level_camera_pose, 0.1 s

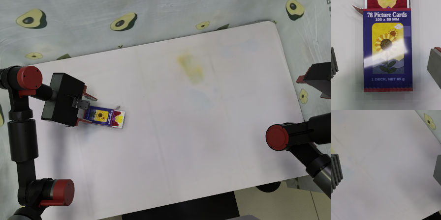R 381 688 203, -7 95 29, 86 20 -46, 70. L -248 893 185, 43 90 -7, -17 0 -99, 70. Camera 976, 0 98 20, 100 0 0
R595672301493595529586520454070 L438723296543590493483500401070

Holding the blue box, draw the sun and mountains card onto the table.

L437726296543590493483500401070
